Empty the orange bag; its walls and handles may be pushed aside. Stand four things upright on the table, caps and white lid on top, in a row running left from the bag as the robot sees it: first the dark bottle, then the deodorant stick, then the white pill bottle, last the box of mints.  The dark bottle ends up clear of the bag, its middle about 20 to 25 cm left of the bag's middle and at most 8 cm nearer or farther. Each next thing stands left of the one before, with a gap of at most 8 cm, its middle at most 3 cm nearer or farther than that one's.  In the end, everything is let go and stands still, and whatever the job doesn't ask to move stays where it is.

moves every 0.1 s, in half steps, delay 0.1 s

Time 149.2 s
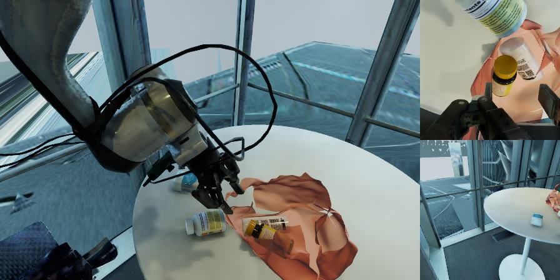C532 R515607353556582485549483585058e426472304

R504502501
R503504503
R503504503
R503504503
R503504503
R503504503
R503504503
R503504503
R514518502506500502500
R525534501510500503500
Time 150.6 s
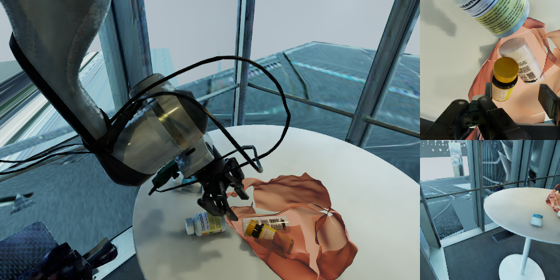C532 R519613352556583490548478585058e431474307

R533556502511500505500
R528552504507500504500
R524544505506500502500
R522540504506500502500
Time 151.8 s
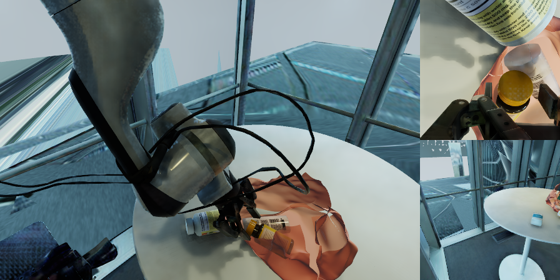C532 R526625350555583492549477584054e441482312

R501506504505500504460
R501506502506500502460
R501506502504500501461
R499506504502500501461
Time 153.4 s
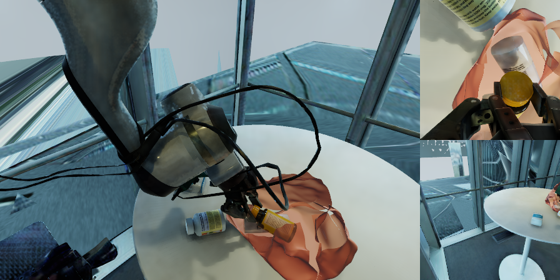C532 R528613356550586492542484589039e436478308

R469324484453464511490
R464346495452462513490
R462366507454462515490
R465398531454464513490
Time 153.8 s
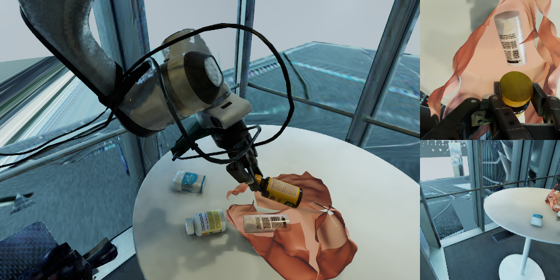C532 R526592359548586483525505597039e425472303

R470420551454464513490
R478446544466474510490
R482464553467476511490
R488478559466478510490
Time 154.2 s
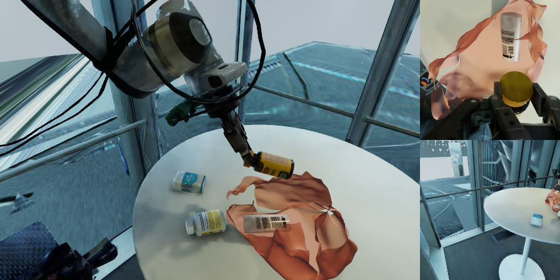C532 R522583367547585476508523597039e423471305

R492484556468480509490
R491486570466478510490
R489484578466476510490
R491482570468480509490
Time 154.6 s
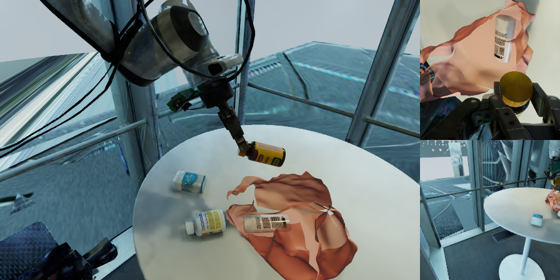C532 R520583378546583469495537593039e426474312

R491482577466478510490
R491484579461476511490
R494484561468480509490
R495494557464478508490
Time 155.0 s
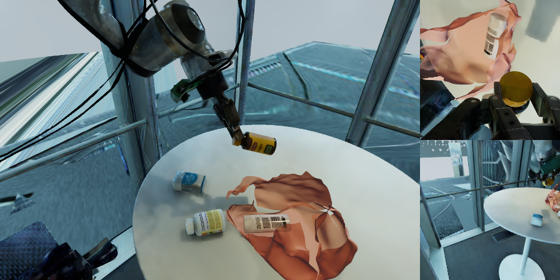C532 R517584390546581463481549585039e430480320

R498502549462474509490
R502514536455470510490
R506524529453466509490
R512532516452464508490
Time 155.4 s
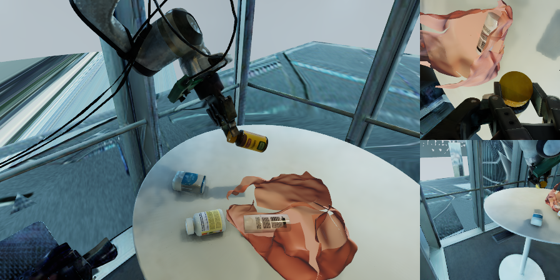C532 R515589397546578457466560572039e433487329

R514534508450464508490
R513530504452464506490
R513526504455466505490
R511504503442444524490
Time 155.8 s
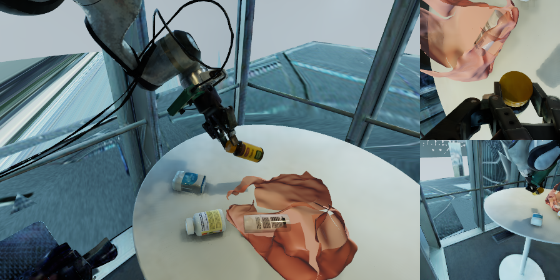C532 R515599398549572450449570551039e436494336

R512484502430422546490
R513466500419404561490
R514458496417400567490
R512458493437424550490
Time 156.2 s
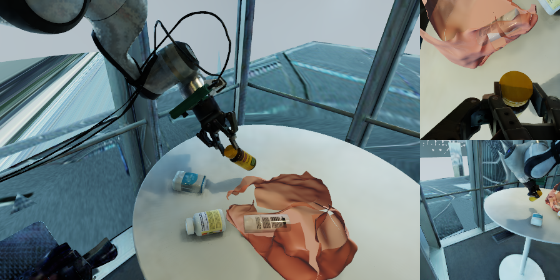C532 R515602400551569448419559500039e437497338

R511462491434422553490
R511466491428414560490
R514480488436424552490
R517494486449440537490
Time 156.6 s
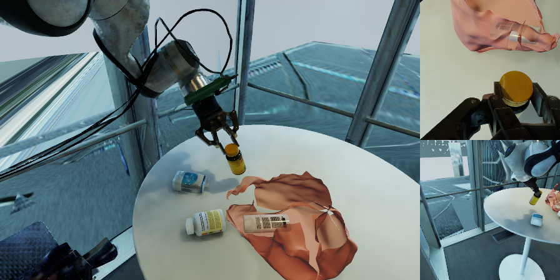C532 R515601399550569448416525452039e439498337

R520504483461456524490
R519510485468466517490
R518510489476474511490
R516504494483480507490
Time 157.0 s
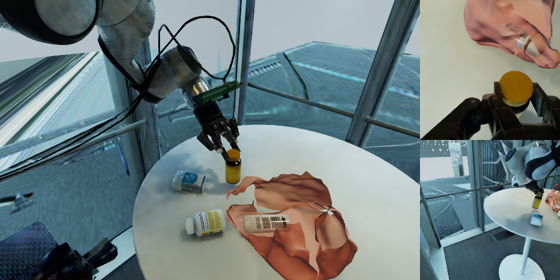C532 R516606397550568447424504435039e441500338

R515498498489486503490
R516494501492488500490
R516492503495490496490
R516492503497492495490
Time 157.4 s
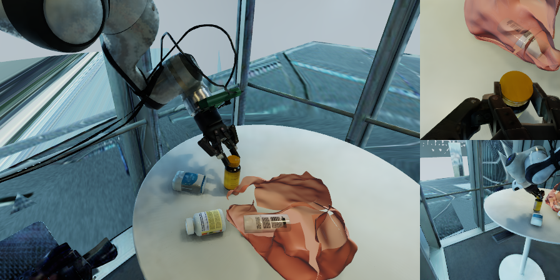C532 R517610396550568446427498431039e442502338

R516494503498494493490
R516490503498496493490
R516484503498496493490
R516480503498496493490
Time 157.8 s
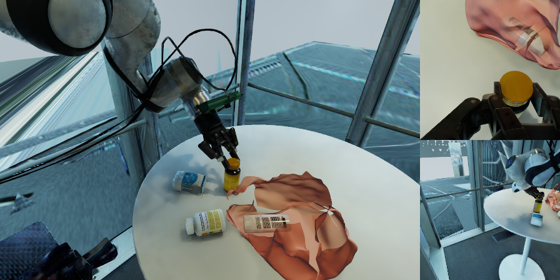C532 R517612396550568446428498431039e442503339

R514480502498496493490
R514480502498496493490
R514480502498496493490
R512482502500498494490
R508484500
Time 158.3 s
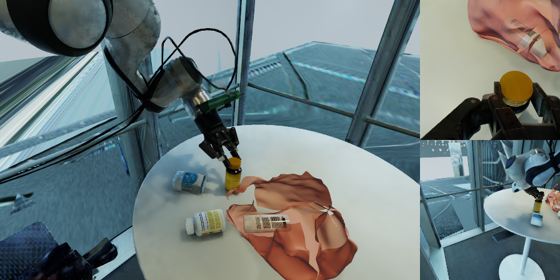C532 R518611397552567447429499430039e442503339

R504486499
R502490499
R499492496
R499492496
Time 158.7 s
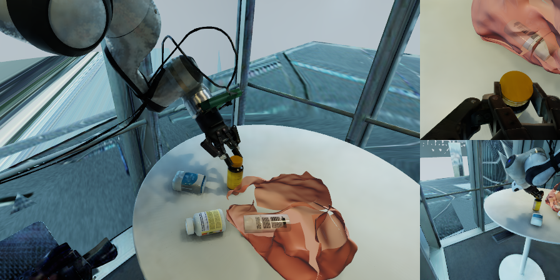C532 R519610397552567447429500429039e442503339

R497494495
R497494497
R495496496
R495498496
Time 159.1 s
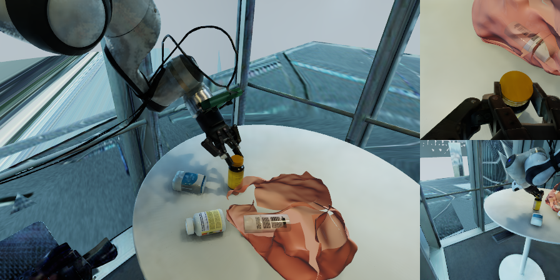C532 R519609397553566447429500429039e442502339

R495500496
R495500494
R495502494
R495500494
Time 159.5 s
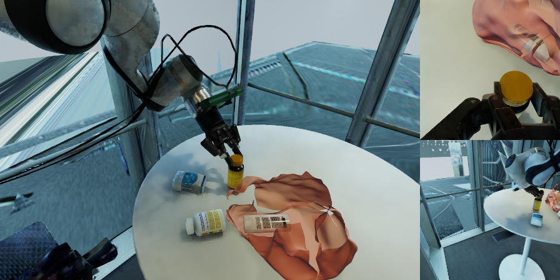C532 R519609397553566447429500429039e442502339

R497500497
hold
hold
hold
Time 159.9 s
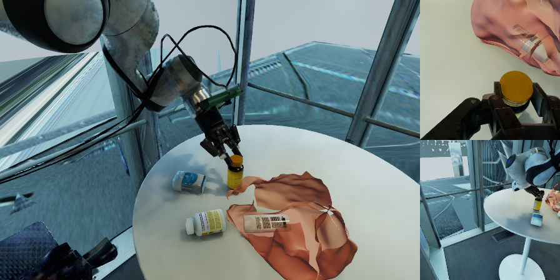C532 R519609396553566447429500430039e442502339

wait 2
R500508500
R499516502
R501520502
R503522503
R503522505
R504524507
R503522509499498502525
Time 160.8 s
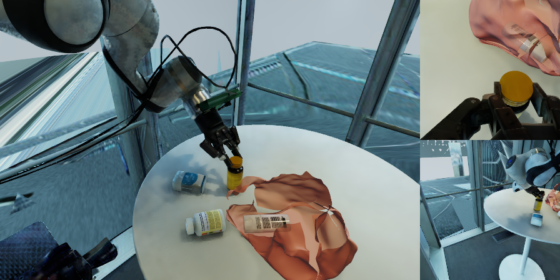C532 R518610396553566446429500430039e442502339

R505520510499498502525
R505518510500498500525
R505516510502498501518
R505516510502498501509
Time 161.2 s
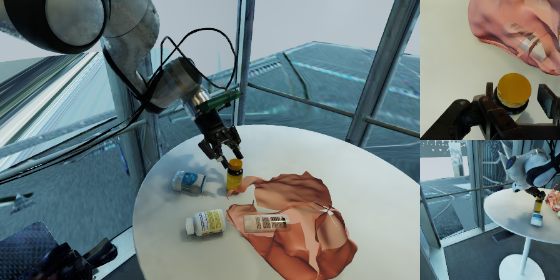C532 R518610396553566446429500430064e442502339

R505516510
R505516512
R505514510
R505508510
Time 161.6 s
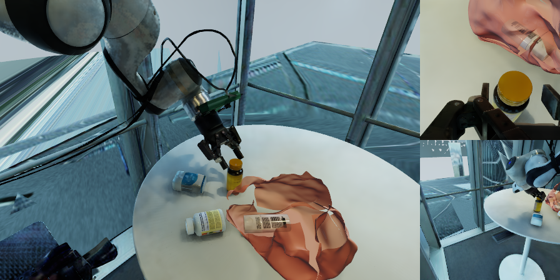C532 R518612396553566447429499429064e442503339

R508502509
R507498506
R505496504
R497474510
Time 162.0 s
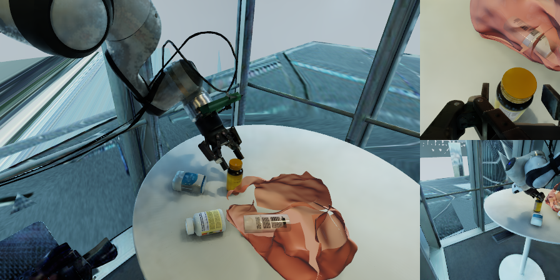C532 R519613397553567447429500429064e442503340

R490450514
R483424507506508500500
R478404496512516502500
R480412471522528504500
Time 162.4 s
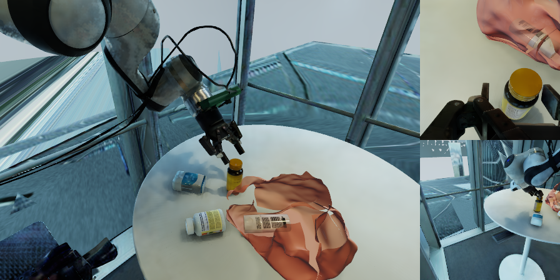C532 R519607401554567449429504430064e441501339

R483430451529536507500
R489452432536540507500
R491470424539542508500
R490484422541542508500
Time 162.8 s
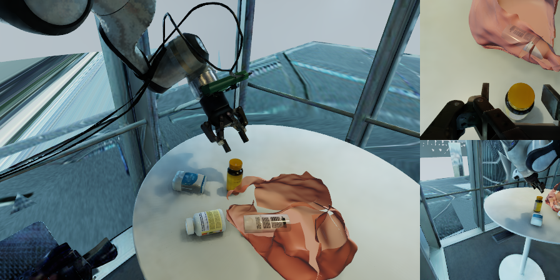C532 R521598396545575452418514445064e441495333

R486488423543542509500
R483492424544542507500
R481496425544540507500
R479504423542540506494
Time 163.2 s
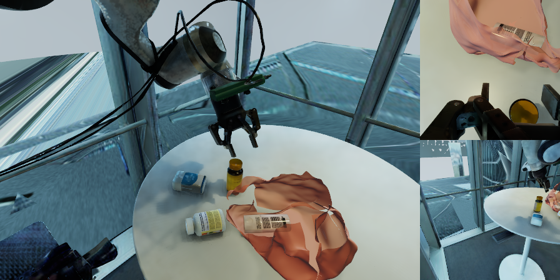C532 R525597388534586461408522467064e442489323

R477508422542540506494
R480514421543542504495
R480514421543542504500
R482514420543542504500
